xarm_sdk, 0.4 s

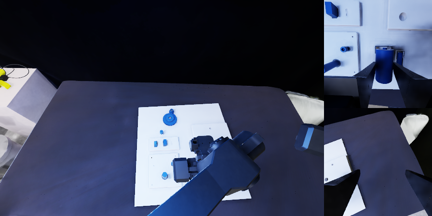R 307 -379 198, 50 -18 -85, -34 -94 0, 85. L 269 -97 63, 17 0 -99, 7 -100 1, 28. Camera 186 22 548, 55 2 -84, 1 -100 -1
right.set_servo_cartesian([306.6, -378.7, 198.5, -179.7, -31.9, -20.2])
right.set_gripper_position(844)
left.set_servo_cartesian([269.2, -97.5, 62.9, 179.6, -9.7, 3.8])
left.set_gripper_position(275)

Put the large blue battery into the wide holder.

right.set_servo_cartesian([306.5, -378.7, 198.4, -179.8, -31.9, -20.3])
right.set_gripper_position(850)
left.set_servo_cartesian([269.8, -97.0, 56.2, 179.4, -9.6, 3.9])
left.set_gripper_position(0)
